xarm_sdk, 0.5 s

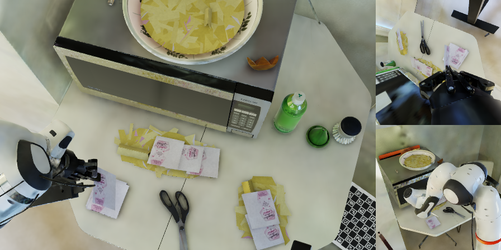R 502 120 136, 13 -43 -89, -43 79 -44, 2. Camera 372 -212 1218, 31 14 -94, 38 -92 -2
arm.set_servo_cartesian([501.8, 119.5, 136.1, -153.9, -4.8, -153.7])
arm.set_gripper_position(18)

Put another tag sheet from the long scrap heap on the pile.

arm.set_servo_cartesian([499.7, 123.0, 105.2, -149.7, -0.2, -170.9])
arm.set_gripper_position(4)
